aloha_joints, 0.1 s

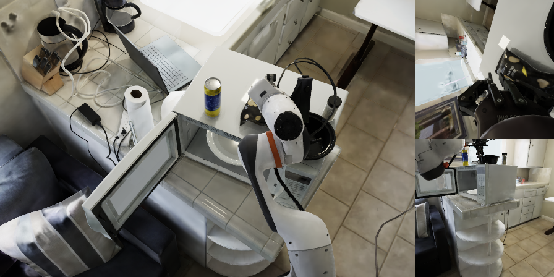R joints 139 -67 -78 -61 -85 124 -79, 877 36 405, 80 20 -57, -55 -14 -82, 26. Camera 79 33 1322, 52 13 -84, 24 -97 0
[2.430, -1.173, -1.358, -1.060, -1.492, 2.158, -1.372, 0.30]

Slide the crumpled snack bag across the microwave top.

[2.432, -1.176, -1.350, -1.059, -1.492, 2.149, -1.374, 0.30]
